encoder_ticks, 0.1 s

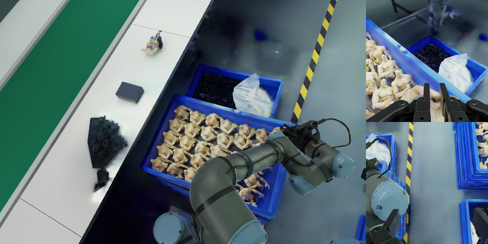R joints -73 -54 -112 -77 82 14, 371 -312 1012, 47 0 -88, 1 -100 0, 88. L joints -125 -119 -102 -45 145 -80, 550 -31 733, 50 64 -58, 75 -66 -8, 14. Camera 77 -2 1803, 30 33 -89, 39 -90 -20
1221,1438,771,1174,2984,2210,88,624,699,884,1538,3697,1136,14

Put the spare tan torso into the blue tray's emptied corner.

1221,1438,771,1174,2984,2210,88,615,673,893,1542,3699,1120,0
